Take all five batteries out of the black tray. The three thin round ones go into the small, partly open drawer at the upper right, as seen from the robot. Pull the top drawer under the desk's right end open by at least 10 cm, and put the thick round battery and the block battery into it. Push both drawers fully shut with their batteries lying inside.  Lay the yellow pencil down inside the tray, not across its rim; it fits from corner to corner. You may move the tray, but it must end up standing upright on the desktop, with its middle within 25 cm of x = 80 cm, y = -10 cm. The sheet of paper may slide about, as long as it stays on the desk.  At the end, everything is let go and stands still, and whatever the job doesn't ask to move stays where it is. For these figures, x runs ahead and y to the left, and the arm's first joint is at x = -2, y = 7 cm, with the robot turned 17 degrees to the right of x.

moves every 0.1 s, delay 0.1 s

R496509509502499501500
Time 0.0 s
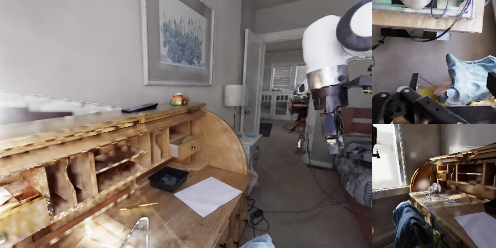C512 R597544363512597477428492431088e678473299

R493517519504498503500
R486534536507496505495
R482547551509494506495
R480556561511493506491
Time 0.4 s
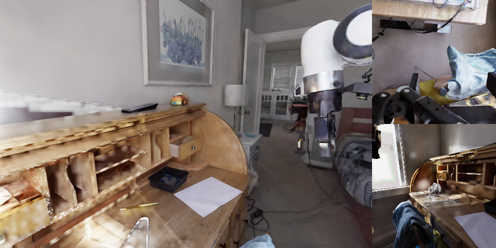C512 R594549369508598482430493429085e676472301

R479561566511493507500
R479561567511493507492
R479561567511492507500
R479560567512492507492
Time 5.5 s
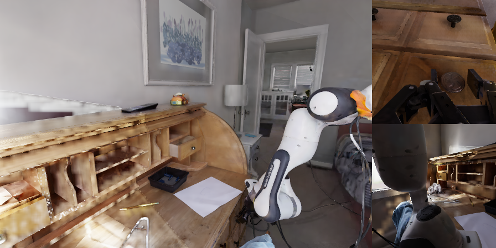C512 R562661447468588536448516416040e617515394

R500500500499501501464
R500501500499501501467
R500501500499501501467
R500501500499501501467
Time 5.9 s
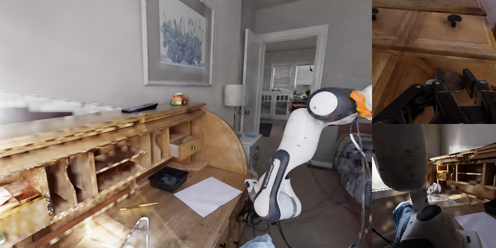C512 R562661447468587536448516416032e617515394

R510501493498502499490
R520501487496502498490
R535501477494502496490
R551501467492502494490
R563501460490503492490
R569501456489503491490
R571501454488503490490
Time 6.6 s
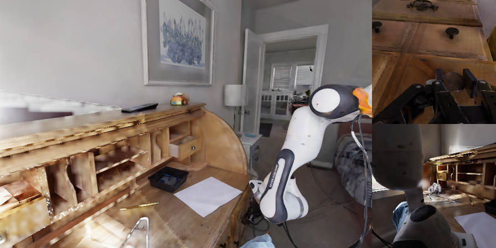C512 R569661443471589534448515416032e619512393

R571501454488503490490
R571501455487502490490
R571500455487502490490
R567500457487502490490
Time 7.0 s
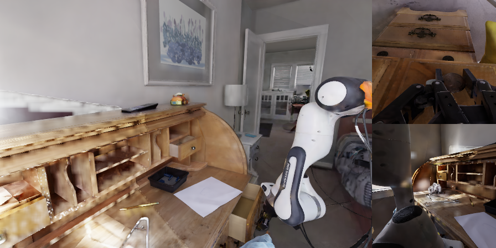C512 R584661433477593529447513416032e623507392

R564500459488502491490
R550500467490502492490
R538500475492501494490
R527500482493501496490
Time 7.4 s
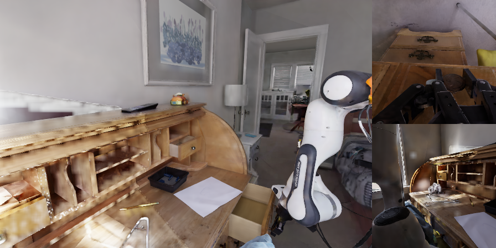C512 R596661426483596523447511416032e626503391

R520499487494500497490
R517499489495500497490
R516500489495500497490
R516499489495500497490
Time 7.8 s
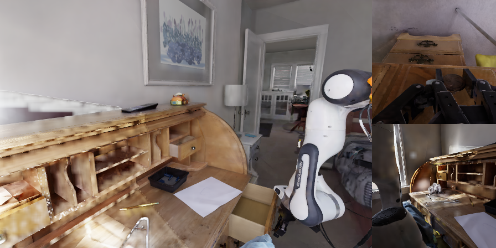C512 R598661424484596522446510416032e627502391

R515499490495500498490
R512499492497500498520
R507499495498500499520
R502499498500499499520
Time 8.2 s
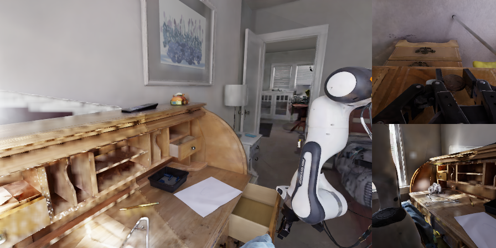C512 R602662422486598517446507416036e629500390

R496498502501499500513
R492496504
R491496504
R491497504
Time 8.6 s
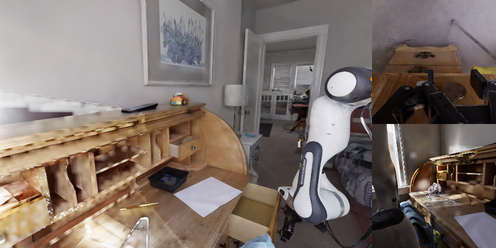C512 R604662421487598516446507416052e629500390

R492498503
R495499502
R498501502
R500501502
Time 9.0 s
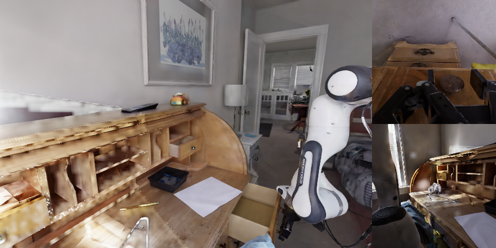C512 R602661421487598517447507416052e628499389

R501501501
hold
hold
hold
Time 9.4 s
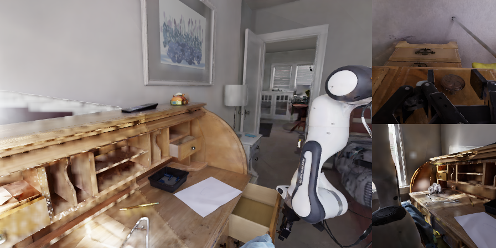C512 R602661422487598517446508416052e628499389

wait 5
R503489498
R507477496
R513452492
R518429488
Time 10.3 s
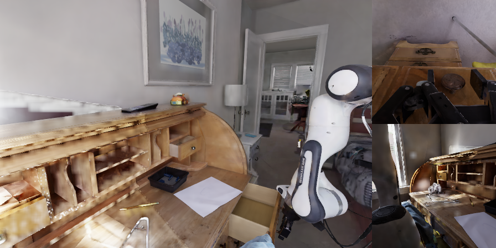C512 R602659422487597518446508416052e629497388

R510412492500499501500
R500403497501498501500
R486402504502498502500
R477406508502499502500
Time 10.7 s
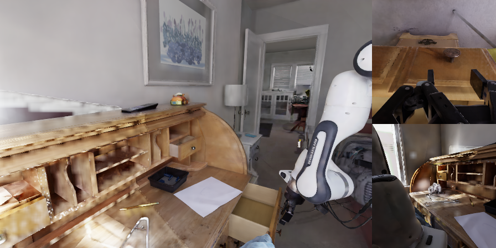C512 R600639424483597520447508416052e637482375

R465420511503500502500
R458433514503500501500
R443454515503501501500
R430470516502501502500
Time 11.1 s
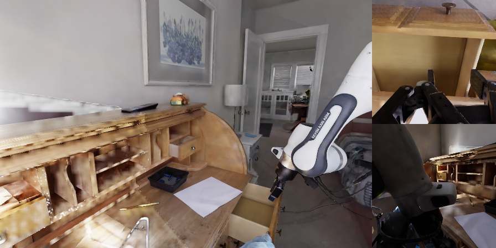C512 R587615428478595524449510415052e642470357

R422485517502501502494
R420496519502501503494
R418504522502502503493
R417508524501502502500
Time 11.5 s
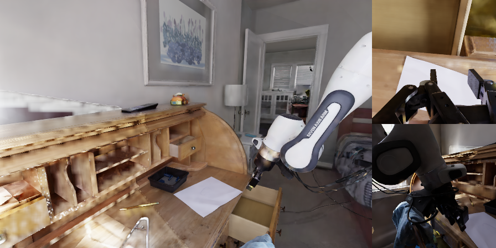C512 R563607432474592529450512414046e636471356

R416510526502501502500
R415510528503501502500
R416511530503501501500
R416511530504501501500
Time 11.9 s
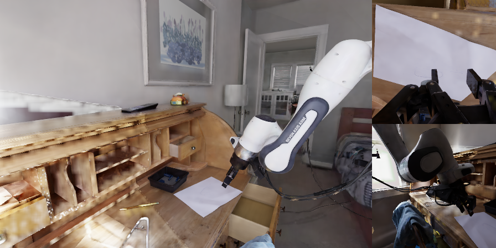C512 R538606436468590531450512414043e624478363

R415512531504501501500
R414512532505501501500
R413513532505501501500
R412513533505501502500
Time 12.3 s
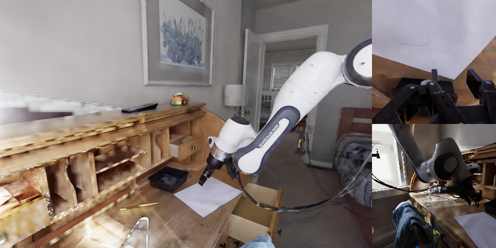C512 R512607442464587533451513414043e611488367

R413513533506501502500
R413513534506502502500
R425513531505502501500
R436512528505502501500
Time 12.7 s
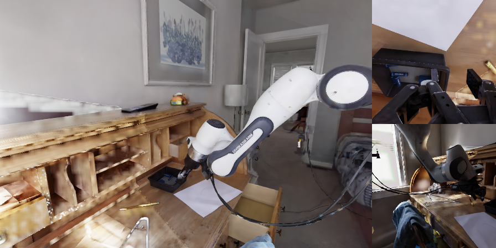C512 R487608447460584536452514413043e599502370

R457511523504503500500
R475509519503503500500
R488507516502504499500
R496505513501504499500
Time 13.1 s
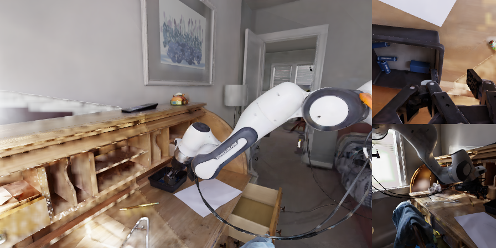C512 R474610451458583538452516414043e592514372

R499503510501503498500
R501503508501503498500
R502504507500503498500
R501504505501503498500
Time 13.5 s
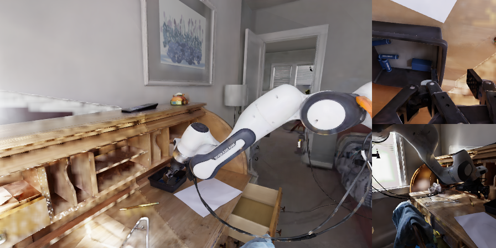C512 R474610453459583539451516414043e592516372

R500504503
R499503501
R499501501
R501500501
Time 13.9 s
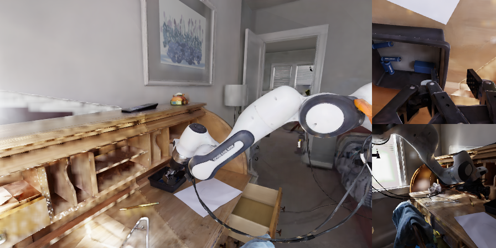C512 R473611453461583540450517415043e591517372

R502499502
R502499501
hold
hold
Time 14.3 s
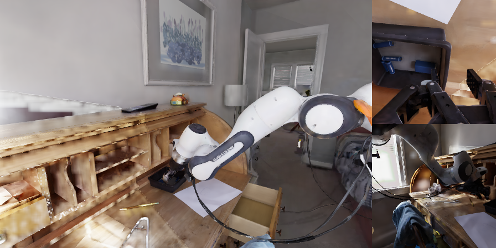C512 R474611454461583541450518415043e591518372

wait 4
R497509505
R492519510
R488527514
R483532516
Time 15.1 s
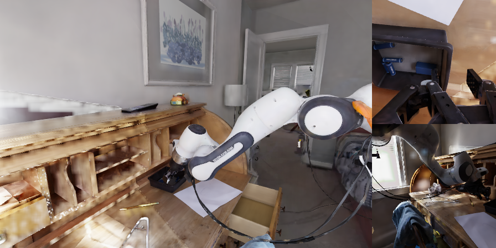C512 R474613455462583541449518416043e590520372

R482531515
R481528514
R484519511
R487512508
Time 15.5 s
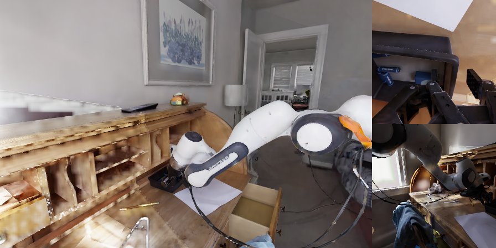C512 R471621458463583541448518416043e588530374

R490505505
R492502503
R494501501
R495502500
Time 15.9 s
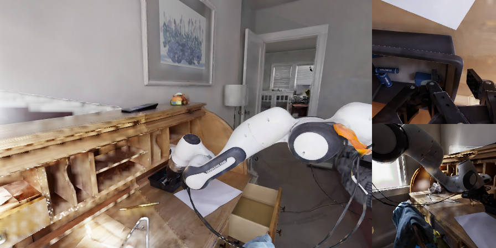C512 R469623460462582542448519417043e587535375

R496502500498498501460
R497503500499499501460
R498502499499499500460
R499501499500500500469
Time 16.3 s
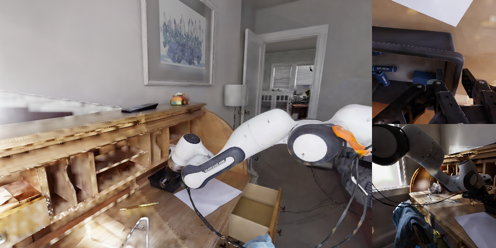C512 R468623460461583540449517416026e588537375

R500500498500500500479
R500499499500500500488
R500499499500500500493
R500499499500500500493
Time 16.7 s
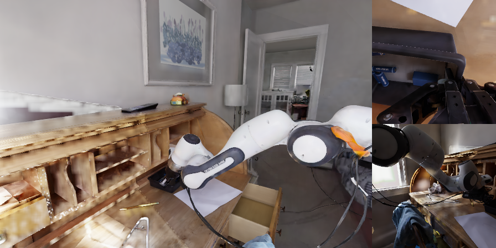C512 R468623460461583540450517415007e587537375

R505492495500500500493
R509484492
R510482491
R511480490
R510482492
R509485494
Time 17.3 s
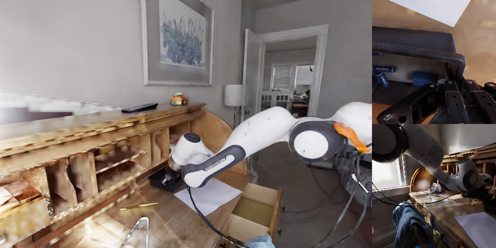C512 R469622459461583540450517415007e588534375

R508488495
R507490496
R508494497
R509501497
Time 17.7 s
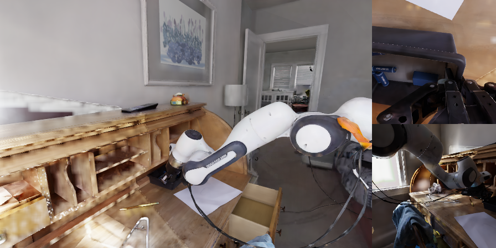C512 R469617459459582540450517415007e588530375

R509507496
R506511496
R503510497
R500506499
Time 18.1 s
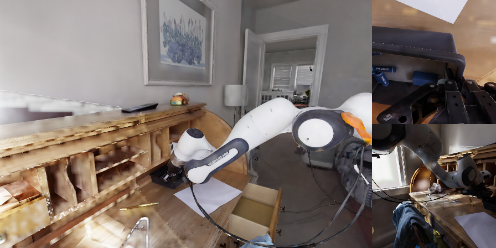C512 R471617458461583540449517415007e589527374

R498501500
R497499502
R497499502
R497499503
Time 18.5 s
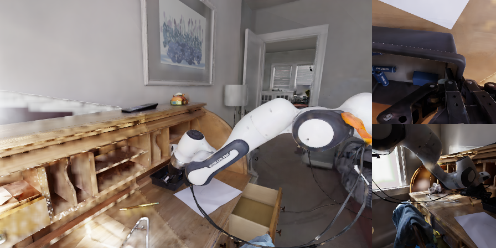C512 R471618457461583540450517415007e589527374

R497499503
R497499502
R498500502
R498501502
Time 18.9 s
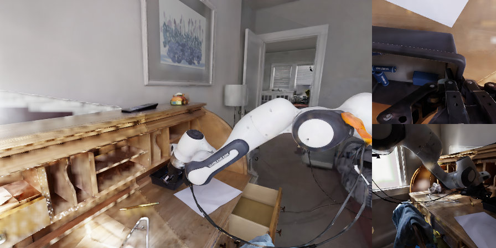C512 R471618458461583540450517415007e589527374

R499502501
R499502501
R499503501
R499503501
R500503501
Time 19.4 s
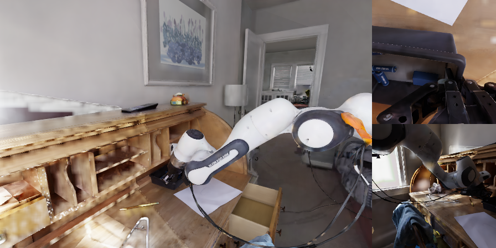C512 R471618458461583540450517415007e589527374

hold
hold
hold
hold
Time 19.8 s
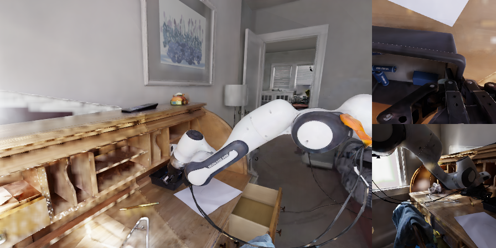C512 R471618458460583540450517415007e589528374

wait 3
R505500496
R509499493
R518499485500501500493
R527499478
R537496469500502500493
R546494462
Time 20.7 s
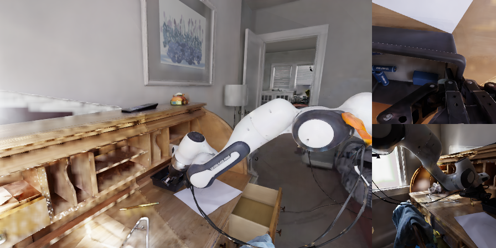C512 R473620456461582541449518416007e589525373

R552491458
R556490456498502500493
R558490455498503500493
R559490455498503500493
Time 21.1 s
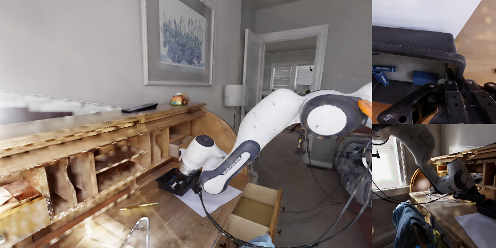C512 R482620448462582543448519417007e590514368

R558490454498503500493
R558491454497502501493
R556491454497502501493
R555491456497502501493
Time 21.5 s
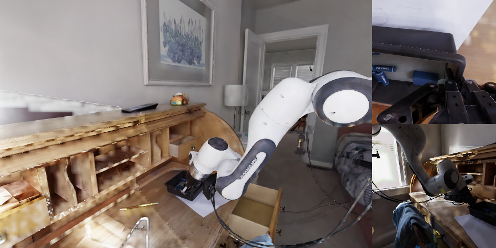C512 R494620439463582544446520418007e591503359

R549495461498502501493
R543498465498502501493
R533503473497501502493
R525508480497501502493
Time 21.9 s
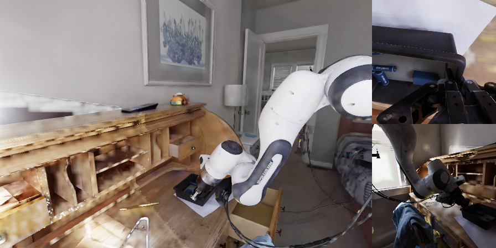C512 R505621430465582544445520419007e591497351

R518505487498501502493
R514501492
R511499493
R509499493
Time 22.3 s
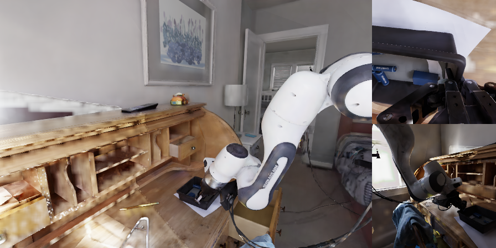C512 R508623428465583544445520419007e591497349

R509499493498501502493
R509500493498501502493
R508499494
R507499495
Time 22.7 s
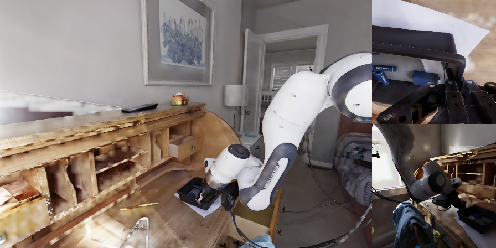C512 R509623427464582543445518419007e591497349

R506499496499500500529
R504498497499500500529
R502498498500500500528
R499498499500499500519
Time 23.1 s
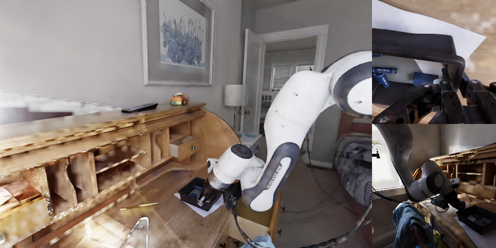C512 R511623426464583543444517419021e592496349

R498499500500499500510
R498500501
R498501501
R499502501
